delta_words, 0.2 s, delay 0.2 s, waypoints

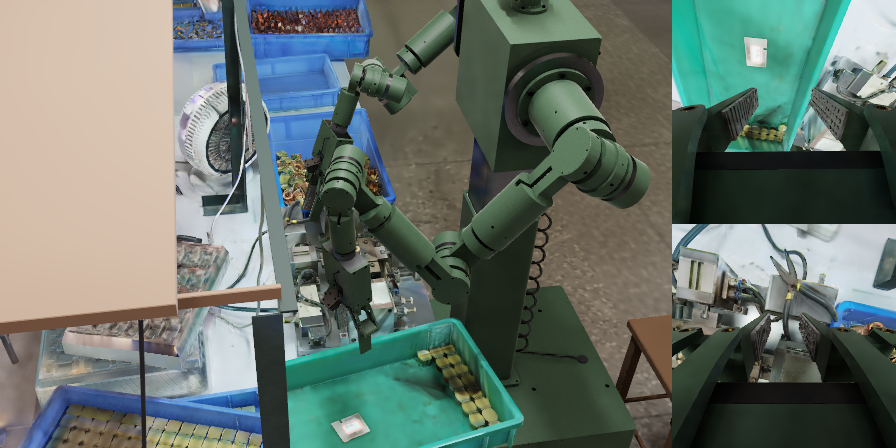R -57 1208 1576, -29 95 -11, -36 0 93, 36. L 34 1170 1139, 9 99 6, -54 0 84, 65. Camera 1346, 0 62 78, 100 0 0

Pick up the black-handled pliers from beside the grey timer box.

R left 4 down 16 tipaway 0 close 36 L right 1 open 1
